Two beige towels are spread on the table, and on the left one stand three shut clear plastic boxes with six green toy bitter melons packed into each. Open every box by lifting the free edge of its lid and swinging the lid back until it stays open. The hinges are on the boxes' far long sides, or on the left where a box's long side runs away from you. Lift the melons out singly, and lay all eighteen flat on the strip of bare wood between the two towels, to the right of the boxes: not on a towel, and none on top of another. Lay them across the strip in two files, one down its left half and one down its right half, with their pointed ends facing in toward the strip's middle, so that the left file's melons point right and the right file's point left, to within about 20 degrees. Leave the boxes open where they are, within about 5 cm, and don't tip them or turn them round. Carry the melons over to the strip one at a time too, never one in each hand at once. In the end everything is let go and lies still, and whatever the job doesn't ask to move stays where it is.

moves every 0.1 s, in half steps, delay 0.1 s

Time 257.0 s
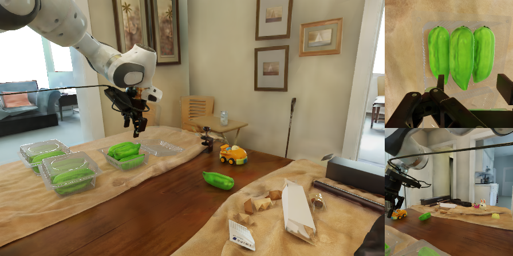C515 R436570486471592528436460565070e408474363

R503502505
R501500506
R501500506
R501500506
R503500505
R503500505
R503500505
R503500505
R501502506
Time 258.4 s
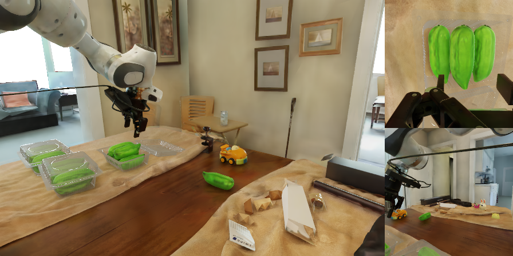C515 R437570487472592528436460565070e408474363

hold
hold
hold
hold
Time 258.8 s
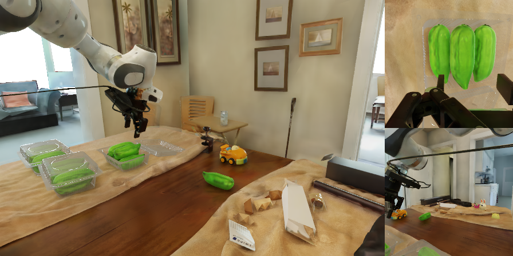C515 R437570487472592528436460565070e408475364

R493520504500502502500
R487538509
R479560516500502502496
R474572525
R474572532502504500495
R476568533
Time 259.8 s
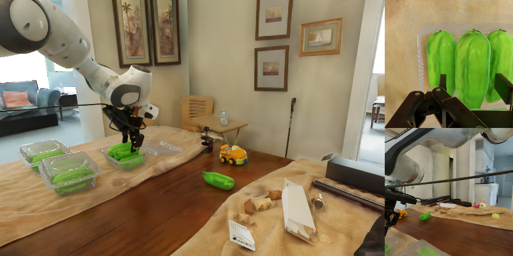C515 R432588491472592527435462566065e408484370

R487532525
R492520520
R497506515
R498498511
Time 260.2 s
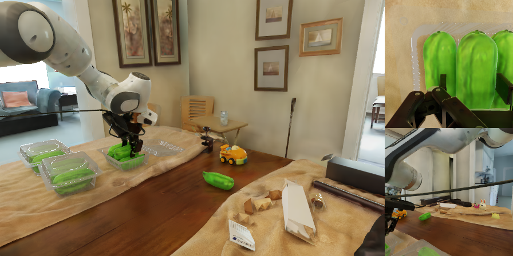C515 R430594493472592527436461566065e408487372

R498494509
R497496507
R498498502502502502460
R500500500500502502460
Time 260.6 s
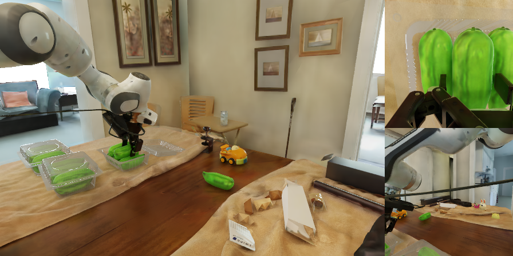C515 R430593494472592528436460566064e408488372

R500502498500500500460
R499502496500500500460
R499502496500500500460
R499502496500500500460
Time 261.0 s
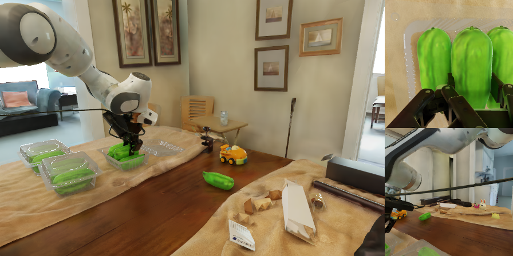C515 R430593494471591529437459566048e408488372

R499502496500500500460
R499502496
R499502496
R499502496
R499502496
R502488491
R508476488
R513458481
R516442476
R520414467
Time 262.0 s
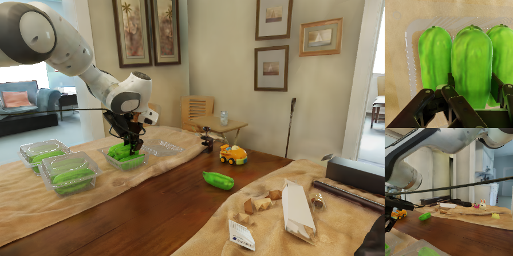C515 R431591494472591530438459566048e409487371

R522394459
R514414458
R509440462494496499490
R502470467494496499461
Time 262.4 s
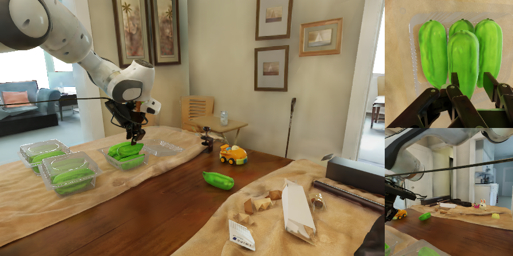C515 R434580493472590532439457566034e409481368

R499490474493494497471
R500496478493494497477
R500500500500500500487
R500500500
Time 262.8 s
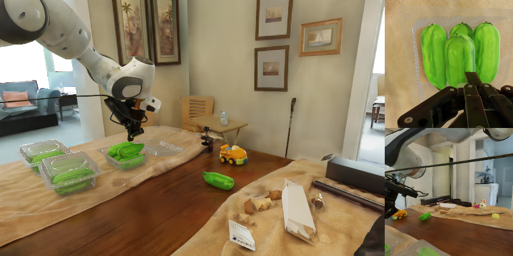C515 R434579491471590531439457566002e409479366

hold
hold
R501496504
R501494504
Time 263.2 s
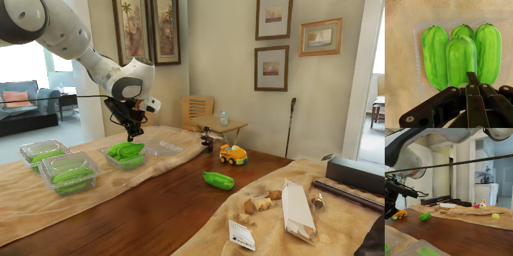C515 R434579490471590531439457567000e409479366

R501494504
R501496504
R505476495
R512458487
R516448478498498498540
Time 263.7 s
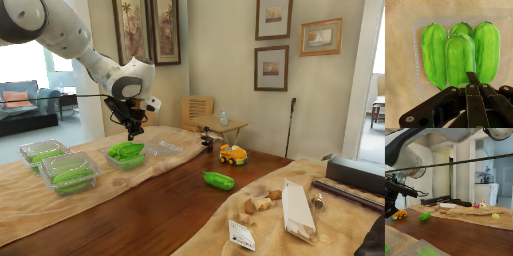C515 R434578491471590532439457566000e409478366

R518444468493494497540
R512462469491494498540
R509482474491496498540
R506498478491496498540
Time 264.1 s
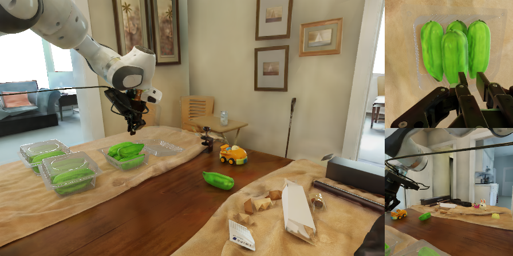C515 R436570489472590532438457565025e409475364

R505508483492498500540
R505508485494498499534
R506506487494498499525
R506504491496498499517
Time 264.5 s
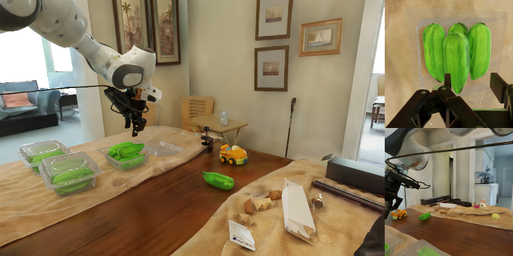C515 R436570488472591531437458565059e409474363

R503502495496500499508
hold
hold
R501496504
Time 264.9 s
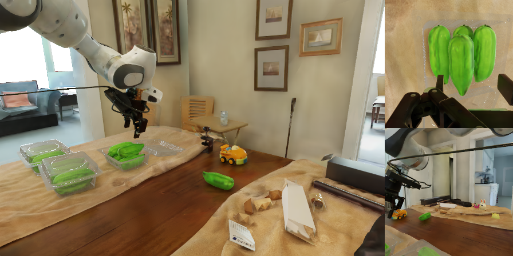C515 R437571487472592529436460566072e409474363

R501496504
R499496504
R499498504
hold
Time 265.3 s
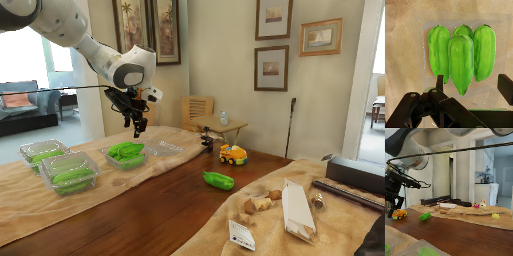C515 R437570487472592529437460566072e409474363

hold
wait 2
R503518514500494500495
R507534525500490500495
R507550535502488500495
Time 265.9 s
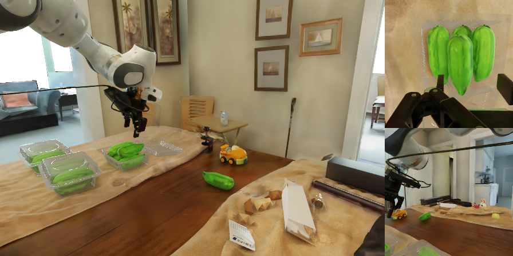C515 R436570487472592528436460566069e409475363

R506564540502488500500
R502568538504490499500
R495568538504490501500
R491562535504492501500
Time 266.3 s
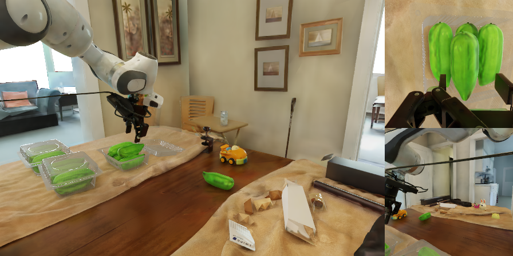C515 R436578490471592526435461565066e410481367

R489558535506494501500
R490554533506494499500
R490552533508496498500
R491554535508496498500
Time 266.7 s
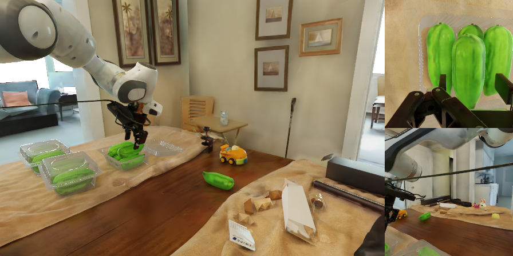C515 R434585492470592525434461564066e411486371

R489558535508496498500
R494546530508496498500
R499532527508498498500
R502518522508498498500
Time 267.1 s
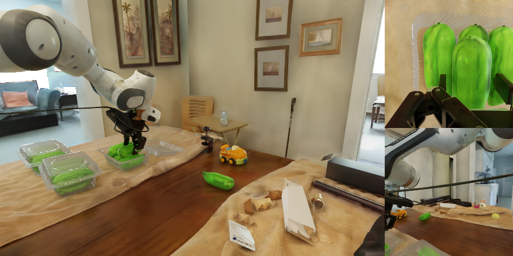C515 R432592494470592524434461564066e410490373

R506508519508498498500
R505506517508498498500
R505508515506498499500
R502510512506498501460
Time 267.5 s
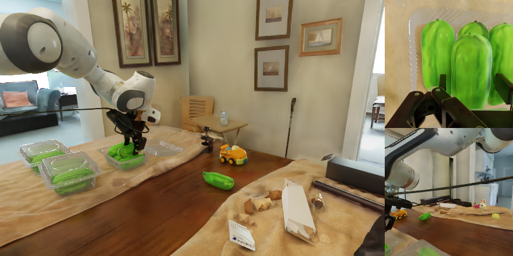C515 R432592495471592525433461564066e410492373

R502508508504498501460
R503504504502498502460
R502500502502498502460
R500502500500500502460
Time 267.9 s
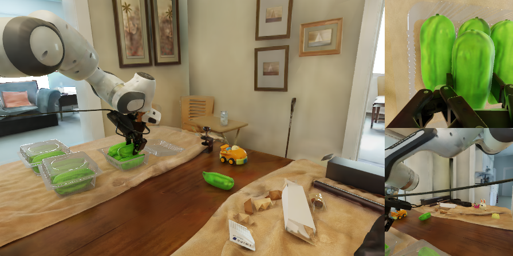C515 R432593497471592527433460562051e411493374

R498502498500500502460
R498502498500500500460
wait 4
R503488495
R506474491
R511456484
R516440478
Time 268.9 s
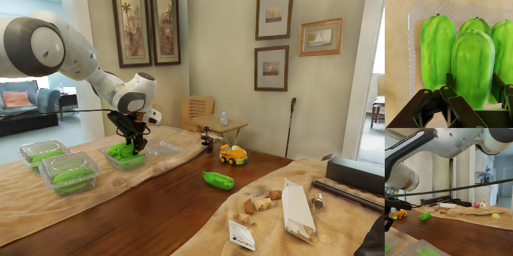C515 R433593497470591527432460562051e411492373

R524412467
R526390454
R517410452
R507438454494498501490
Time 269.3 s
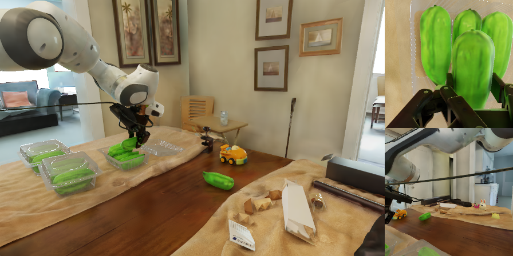C515 R437584497471591530433458561051e412489371

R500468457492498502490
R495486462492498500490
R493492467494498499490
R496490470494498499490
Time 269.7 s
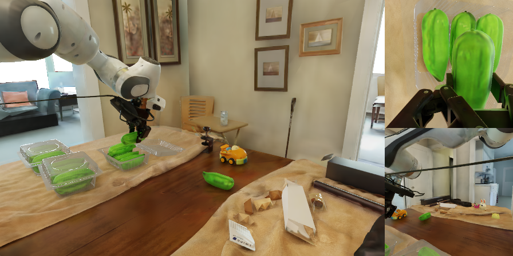C515 R437579495470591530433458561051e412485369

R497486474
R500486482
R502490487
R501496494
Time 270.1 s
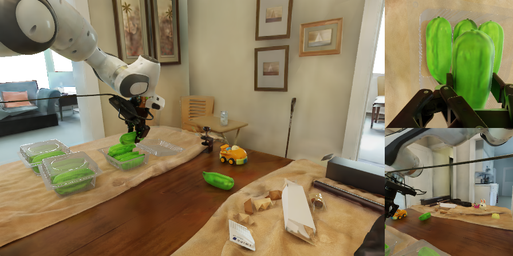C515 R437578492470591528433459562051e412483368

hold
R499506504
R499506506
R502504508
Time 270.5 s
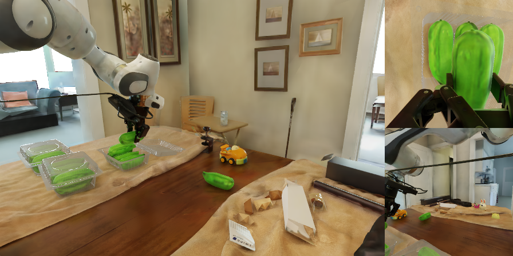C515 R437577491470592527432460562051e412481367

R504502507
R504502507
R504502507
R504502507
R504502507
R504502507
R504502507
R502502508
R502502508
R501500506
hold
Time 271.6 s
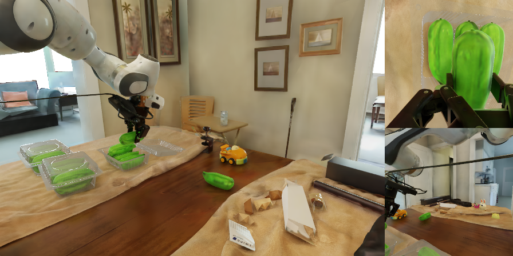C515 R437578491470592527432460562051e412482368

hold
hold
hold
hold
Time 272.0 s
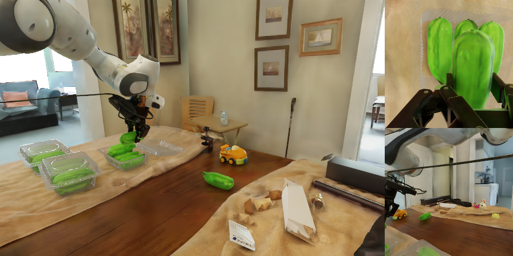C515 R437578492470592527433460562051e412482368

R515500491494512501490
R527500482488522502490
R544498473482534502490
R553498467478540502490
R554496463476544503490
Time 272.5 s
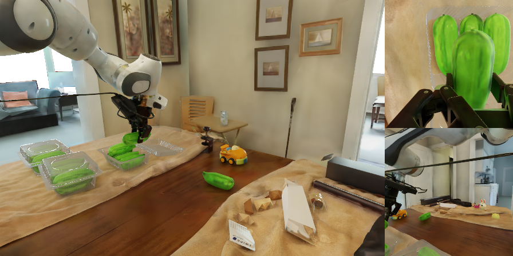C515 R442578490473593526441463572051e412482368

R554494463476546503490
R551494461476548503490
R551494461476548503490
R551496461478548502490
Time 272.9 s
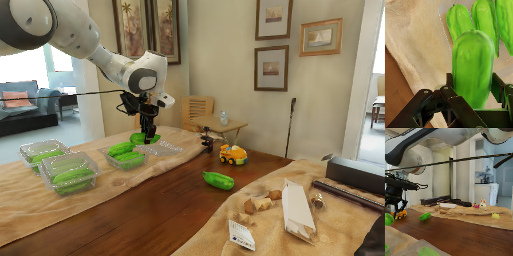C515 R452578485478595522462471588051e412482368

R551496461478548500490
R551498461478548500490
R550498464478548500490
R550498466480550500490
